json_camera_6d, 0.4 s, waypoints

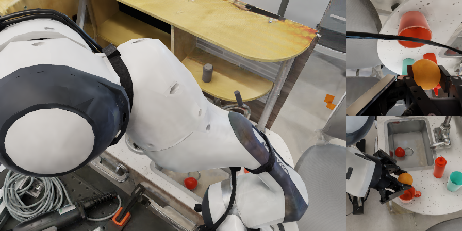R 219 228 808, 29 -5 96, -89 -39 25, 39. Camera 896, 0 -58 -82
{"arm": {"position": [0.219, 0.228, 0.808], "rotation": [-0.359, 0.920, 0.156, -0.888, -0.388, 0.246], "gripper": 0.039}}

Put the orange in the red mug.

{"arm": {"position": [0.224, 0.231, 0.809], "rotation": [-0.340, 0.925, 0.169, -0.892, -0.374, 0.254], "gripper": 0.000}}
